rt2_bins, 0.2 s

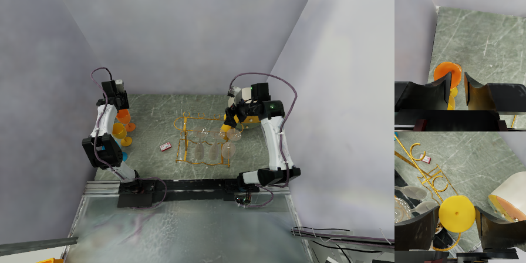R 270 -199 337, 46 58 -67, 78 -63 -1, 75. L 439 401 224, 74 16 -66, 17 -98 -5, 27. Camera -193 1 961, 52 -4 -85, -2 -100 4

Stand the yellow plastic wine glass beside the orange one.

0 129 127 133 129 123 126 80 127 125 130 122 127 128 172
